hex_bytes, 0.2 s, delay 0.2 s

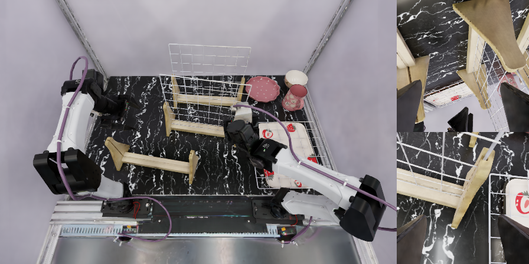R 152 673 411, 1 44 90, 98 -16 7, 72. L -262 641 444, 27 93 26, 16 -31 94, 82. Camera 854, -1 86 51, 100 1 0

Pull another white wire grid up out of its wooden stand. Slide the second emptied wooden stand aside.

8506AB85A7A78D084B2B57BA8E28D58387F77FB103
